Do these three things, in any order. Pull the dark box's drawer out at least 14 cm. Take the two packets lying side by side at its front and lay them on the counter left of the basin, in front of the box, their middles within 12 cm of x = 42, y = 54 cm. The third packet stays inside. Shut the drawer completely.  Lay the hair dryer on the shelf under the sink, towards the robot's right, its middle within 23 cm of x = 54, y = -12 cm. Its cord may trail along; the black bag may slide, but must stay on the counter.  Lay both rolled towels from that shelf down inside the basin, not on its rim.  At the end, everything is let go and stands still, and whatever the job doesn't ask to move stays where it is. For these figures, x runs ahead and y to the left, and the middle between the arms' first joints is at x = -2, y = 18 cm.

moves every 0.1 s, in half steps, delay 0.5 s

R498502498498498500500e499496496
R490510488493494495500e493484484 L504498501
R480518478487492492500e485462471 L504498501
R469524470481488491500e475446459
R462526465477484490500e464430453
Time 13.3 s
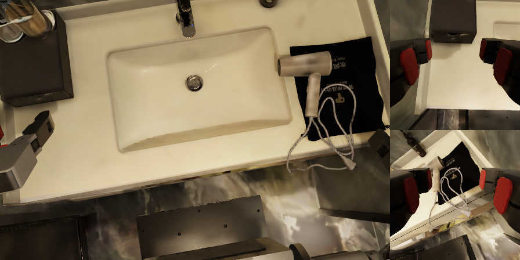C580 R625724283487563577590540483106e684704183 L393722293490581557599500516106e446636175

R454524463476482487500e452414453
R447518468475482489500e439396456
R441514477475482489500e425384466
R441508491477482490500e410374480
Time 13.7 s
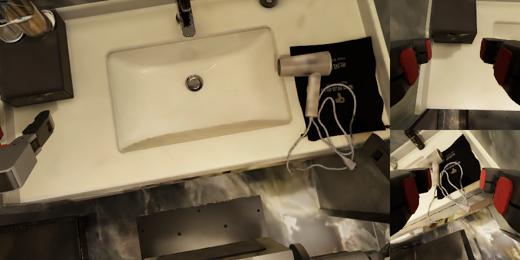C580 R621727279485570570593534485106e680696178 L393722293490581557599501516106e446636175

R441504512481482491500e399374498
R445502533483484491500e387376516
R450504550488486490500e380382535
R460510566492486486500e375398549
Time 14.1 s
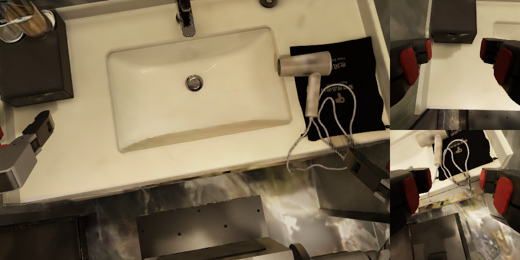C580 R611731273483581556596525492106e670679171 L393722293490582557599501516106e446636175

R467514579497486483500e373414560
R476518587499488482500e376432567
R484522587502488480500e386450571
R491524582504486480500e397466565
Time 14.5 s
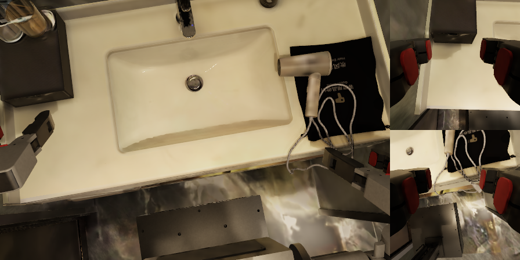C580 R598732279484589542599517502106e644650173 L393722293490582557599500516106e446636175

R495524572503488482500e410480559
R495520560503490484500e428488550
R496516544502490488500e447494537
R500510524501494492500e470498521
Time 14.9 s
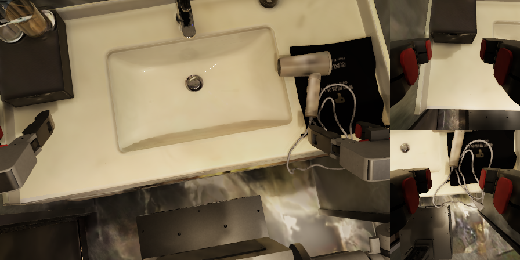C580 R592735297492591540599503512106e619635185 L393722293490582557599500516106e446636175

R501504506e490500508
hold
hold
hold
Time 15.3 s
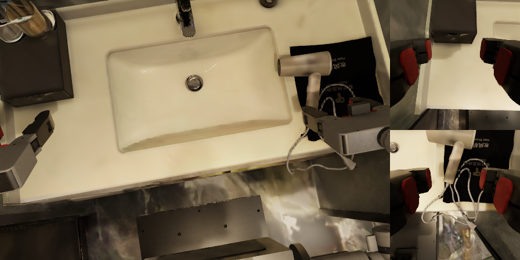C580 R591740310499591542598492520106e604631195 L393722293490582557599500516106e446636175

hold
R505510485494500501494
R510520469487500502494
R517536442479500502493
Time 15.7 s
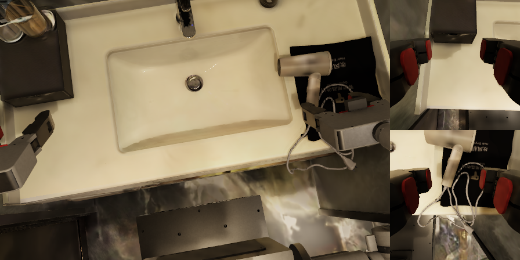C580 R591740311500591542597490520106e602630198 L393722293490582557599500516106e446636175

R522550423471500503495
R522554423471500503496
R522554425473500503485
R517554448481500505512
R514560466485500505505
R507548483491500503500
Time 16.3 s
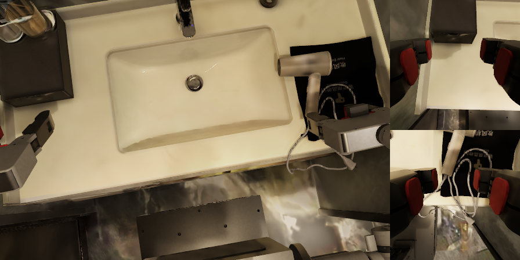C580 R594747301499596529598495521093e604629201 L393722293490582557599500516106e446636175

R503534492498500502505
R503528496500500502513
R500526498
R500514500
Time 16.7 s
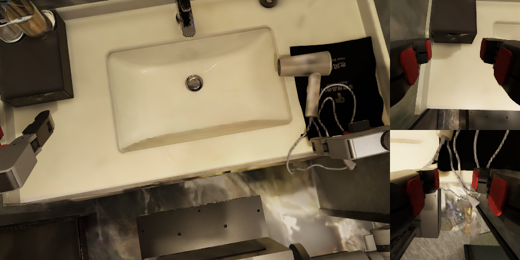C580 R598759289496599513598501522070e608628208 L393722293490582557599500516106e446636175

R500502500500500500510
R504500487498500500500
R507500473
R508500467498500498508
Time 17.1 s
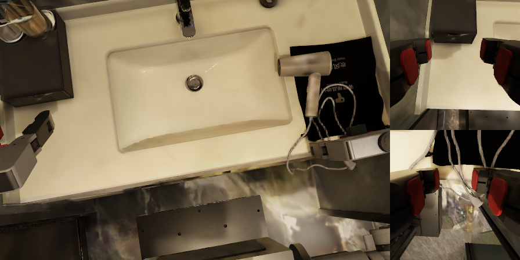C580 R599766288495599512598502521063e610628211 L393722293490582557599500516106e446636175

R508498465496500497500
R509498463e514502476
R509500463498500500506e519504471
R506506458494500499521
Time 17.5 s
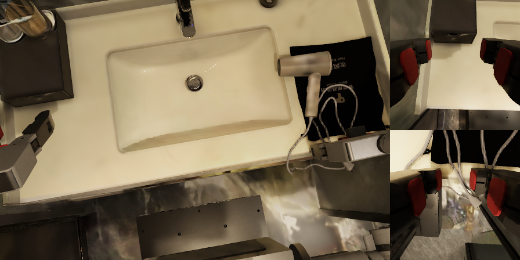C580 R599766286495599511598502521073e611628211 L393722293490582557599500516106e446636175

R502512454492500499508
R499518449491500496516
R498520445489502496522
R498516453491502496510
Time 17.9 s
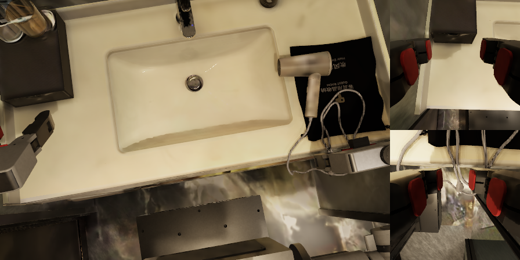C580 R602766277497600509598501521080e612629205 L393722293490582557599500516106e446636175

R497514463492500497516
R497508481
R501502496
hold
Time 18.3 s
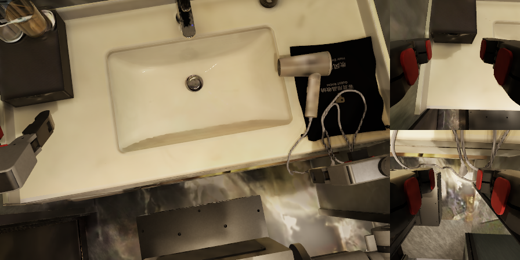C580 R602770267499600502598501520088e611629202 L393722293490582557599500516106e446636175

hold
hold
R496492509502502500500
R492484521504502503500
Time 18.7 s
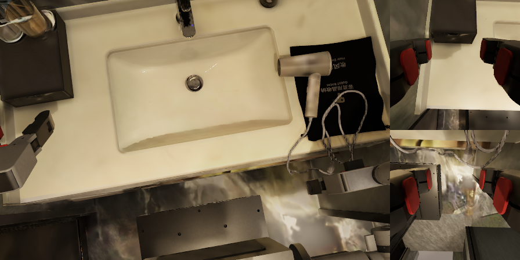C580 R601772261500600498598500520106e609629202 L393722293490582557599500516106e446636175

R487480536506502503500
R485478548509502504500
R485486550509502504500e511498506
R484492552509500504500
R488498543510500502500
R490500533508500501500
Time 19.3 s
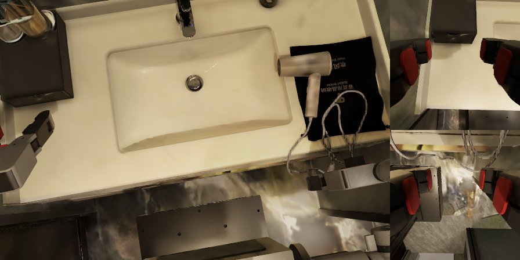C580 R600769266499600501598501519106e609629203 L393722293490582557599500516106e446636175

R495500517
R499500504
hold
hold
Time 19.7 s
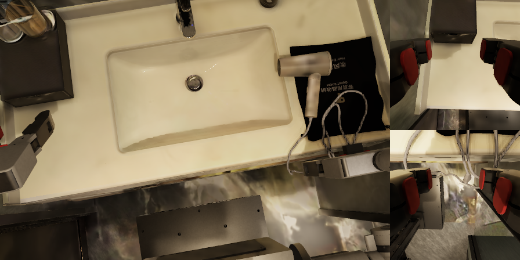C580 R597767277497600509598502518106e610629204 L393722293490582557599500516106e446636175

hold
hold
R500512502
R502524502
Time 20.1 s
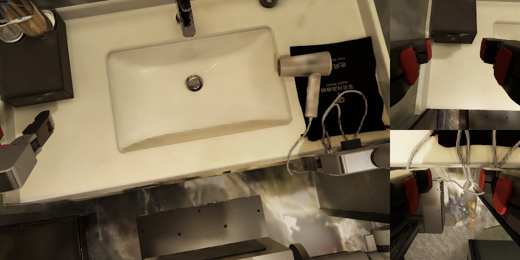C580 R596767278496599510598502518106e610628205 L393722293490582557599500516106e446636175

R500536502
R500542500
R501544496496500499500
R501548492
R503540470492500499500
R505528450489500496500e504500513
R503522438489500496500
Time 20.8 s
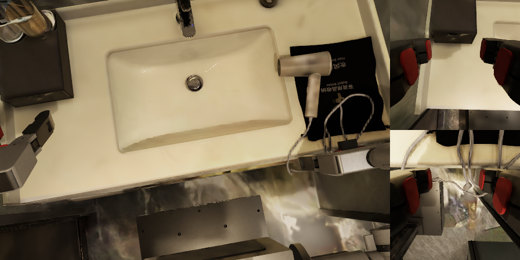C580 R596774279496599510598502519106e610628209 L393722293490582557599500516106e446636175

R504520432489500496500
R504518442491500496500
R504514456492500497500
R502508478
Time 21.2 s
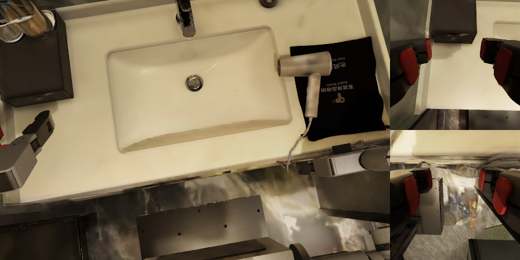C580 R597781275497600506598501518106e610628214 L393722293490582557599500516106e446636175

R501502496
hold
hold
hold
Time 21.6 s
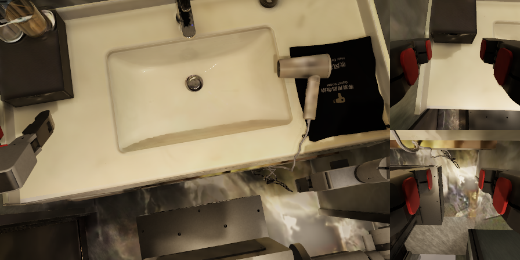C580 R598786260500600497598500518106e610628214 L393722293490582557599500516106e446636175

hold
hold
hold
hold
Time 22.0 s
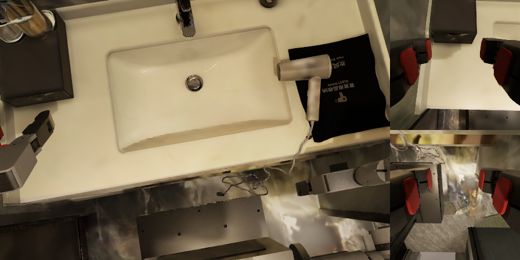C580 R598786260501600497598500518106e611628215 L393722293490582557599500516106e446636175

hold
hold
hold
hold
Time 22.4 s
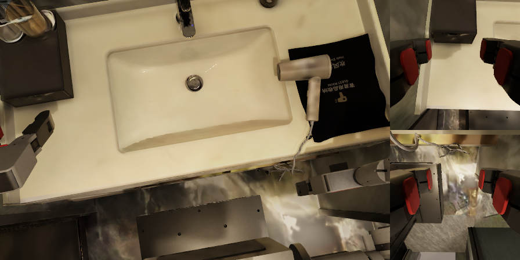C580 R598786260501600497598500518106e611628215 L393722293490582557599500516106e446636175

hold
hold
hold
hold
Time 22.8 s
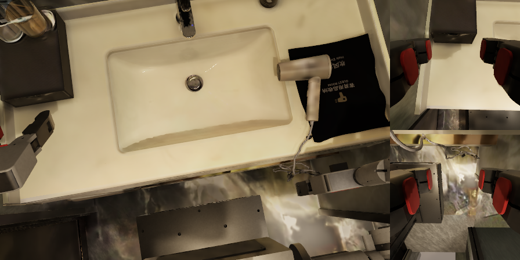C580 R598786260501600497598500518106e611628215 L393722293490582557599500516106e446636175

hold
hold
hold
hold
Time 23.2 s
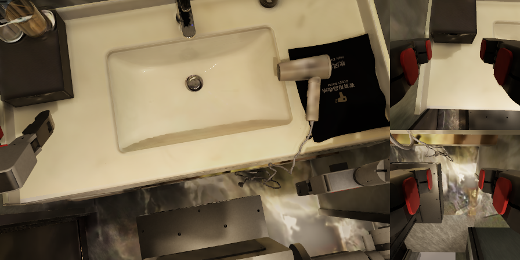C580 R598786260501600497598500518106e611628215 L393722293490582557599500516106e446636175

hold
hold
hold
hold
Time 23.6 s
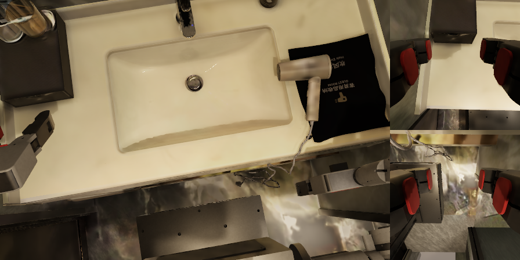C580 R598786260501600497598500518106e611628215 L393722293490582557599500516106e446636175

hold
hold
hold
hold
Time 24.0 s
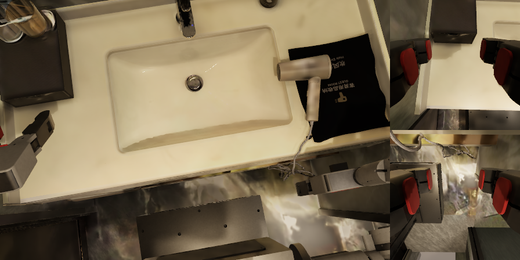C580 R598786260501600497598500518106e611628215 L393722293490582557599500516106e446636175

hold
hold
hold
hold
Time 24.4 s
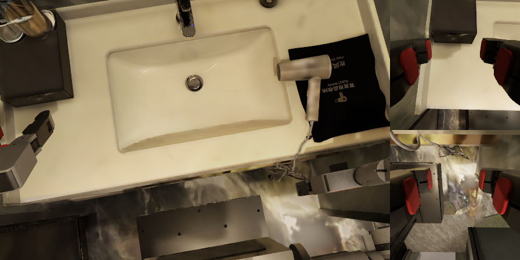C580 R598786260501600497598500518106e611628215 L393722293490582557599500516106e446636175

hold
hold
hold
hold
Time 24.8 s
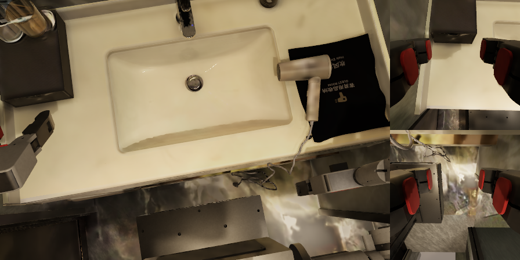C580 R598786260501600497598500518106e611628214 L393722293490582557599500516106e446636175

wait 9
R500482500
R498464500502498498500
R496438499505498497500
R496416499507498495500
R496404499507498495500
R494400499507498495500e506514432
R493412517509496496500e504510458
R492426533509496496500
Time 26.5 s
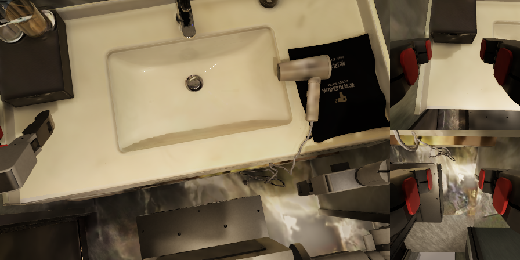C580 R597778260502600498598499519106e610628207 L393722293490582557599500516106e446636175

R491444561511498498500
R489462585513498498500
R486470597514496499500
R486472601514496499500
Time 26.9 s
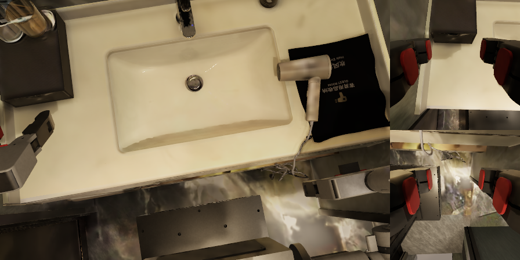C580 R596758261505600504598494520106e609630195 L393722293490582557599500516106e446636175

R485474603513500496500
R485478603513504496500
R481486604513514498500
R481490604512522500500
